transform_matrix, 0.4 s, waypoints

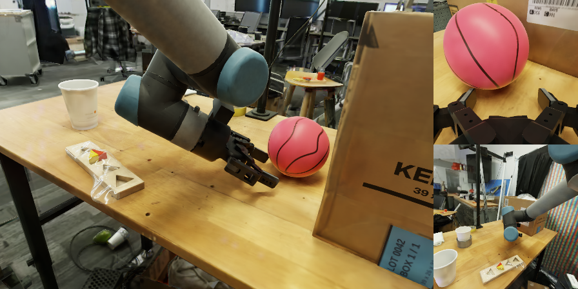R 587 -193 21, 52 -72 -46, -81 -58 1, 85. Camera 115 -371 312, 76 48 -44, 56 -83 6
matrix: 0.272 -0.812 0.517 0.587 -0.368 -0.584 -0.724 -0.193 0.889 0.007 -0.457 0.021; gripper: 0.085

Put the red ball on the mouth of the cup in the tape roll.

matrix: 0.270 -0.813 0.516 0.595 -0.368 -0.582 -0.725 -0.193 0.890 0.005 -0.456 0.021
